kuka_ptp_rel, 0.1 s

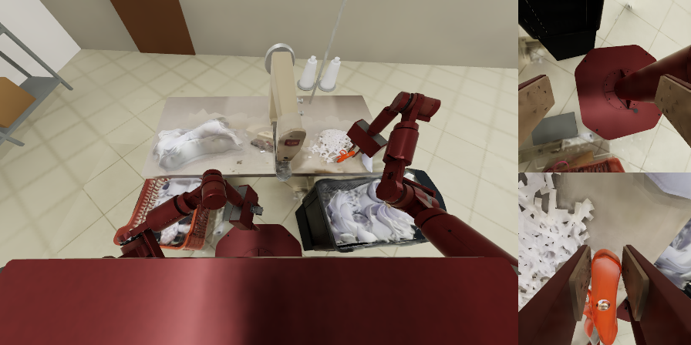R joints 143 -84 -67 -55 -15 107 39, 506 -437 63, 0 0 -100, -88 -47 0, 21. L joints 63 98 -30 -89 -44 88 29, 214 2 29, -23 -46 -86, -97 17 17, 74. Base. Head 0 63. Camera 80 0 703, 45 0 -89, 0 -100 0

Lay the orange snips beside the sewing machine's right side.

R: PTP_REL {A1 -0.42, A2 -1.30, A3 -1.49, A4 -0.10, A5 0.06, A6 -0.18, A7 4.16}
R: GRIP(0.0)
